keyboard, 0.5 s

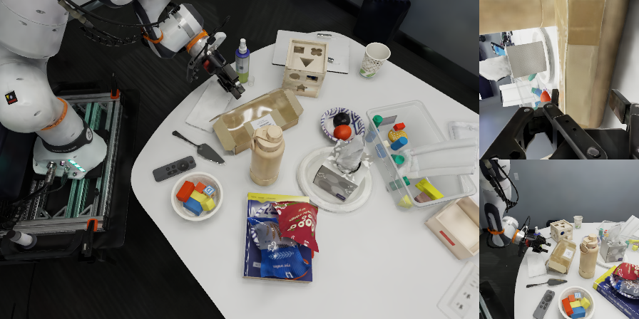R 1 834 695, 64 41 -65, -19 91 38, 62. Camera 918, 0 88 47, 100 0 0

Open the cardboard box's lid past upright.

> d1 f3 s1 x1
